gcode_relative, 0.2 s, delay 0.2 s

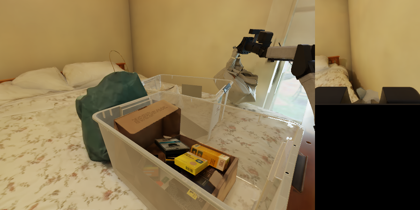R 564 -397 337, 91 -39 15, -40 -92 -2, 11. Camera 99 747 423, 68 -61 -41, -67 -74 0

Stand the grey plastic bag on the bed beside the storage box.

G91 G1 X8.7 Y-1.3 Z-14.7 A0.1 B0.5 C0.2 S0.0
